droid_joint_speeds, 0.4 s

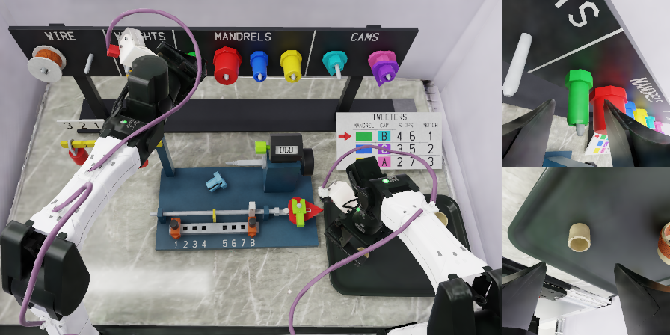R joints 11 88 59 -61 0 -33, 226 -283 77, 0 0 -100, 70 -71 0, 85. L joints -20 108 95 -3 -11 -56, 548 104 295, 95 -16 -27, 11 -64 76, 61. Camera -24 5 951, 46 -3 -89, -2 -100 3

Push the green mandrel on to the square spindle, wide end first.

[0.00, 0.00, 0.00, 0.00, 0.00, 0.00, 0.00, 0.00, -0.01, -0.02, 0.02, -0.02, -0.02, 0.76]
